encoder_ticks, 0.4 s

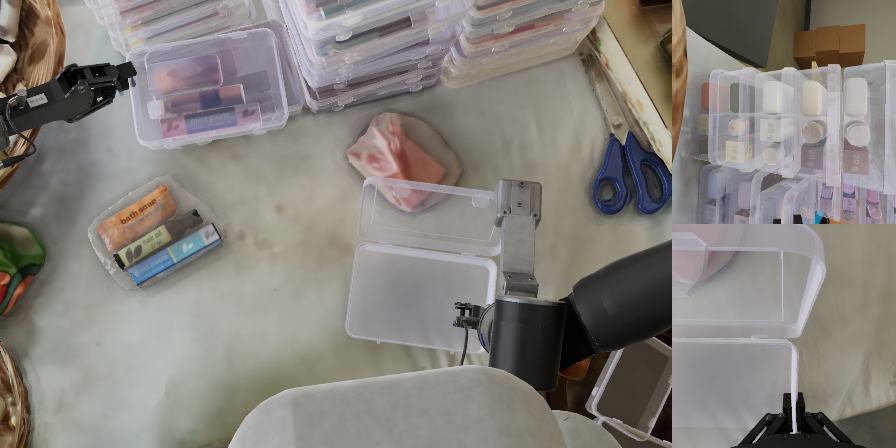R joints 70 44 -129 -130 134 -32 -66, 187 -150 35, 16 -5 -99, -30 -95 0, 2. L joints -34 44 45 -53 -101 61 -33, 495 198 122, 30 -89 -34, 11 -32 94, 11. Camera 108 35 1142, 18 -3 -98, -17 -99 0
2840,2548,578,569,3573,1681,1293,2,1661,2548,2564,1445,893,2747,1676,11

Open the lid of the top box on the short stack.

2911,2696,549,583,3481,1975,1381,0,1730,2604,2560,1354,996,2555,1512,0
